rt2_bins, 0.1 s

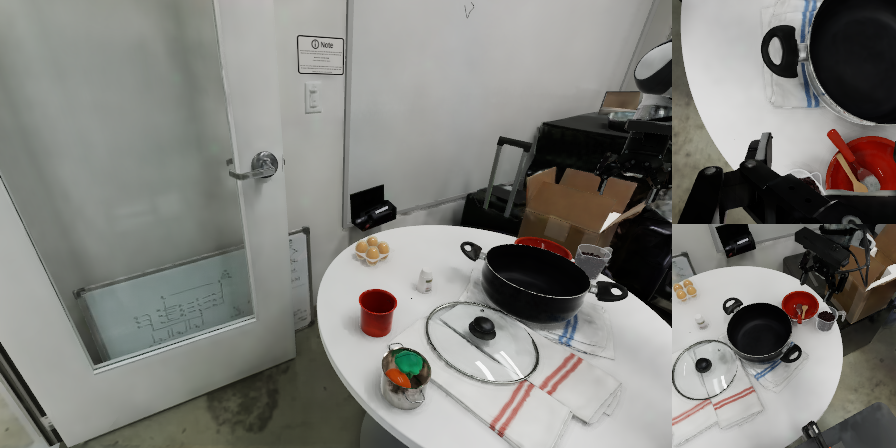R 526 -287 290, -10 35 -93, 95 32 2, 84. Camera 328 713 595, 72 -51 -46, -57 -82 2

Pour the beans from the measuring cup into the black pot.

0 124 113 108 131 130 110 0
